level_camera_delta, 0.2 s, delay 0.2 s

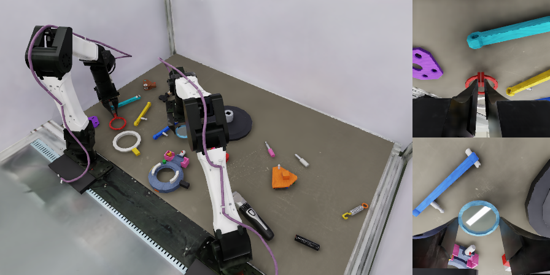R -88 739 739, -8 95 30, 98 3 17, 69. L -381 742 838, 1 100 0, 91 -1 41, 10. Camera 776, 0 73 68, 100 1 0

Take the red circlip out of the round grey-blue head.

R493505512504500497459 L500500500500500500490
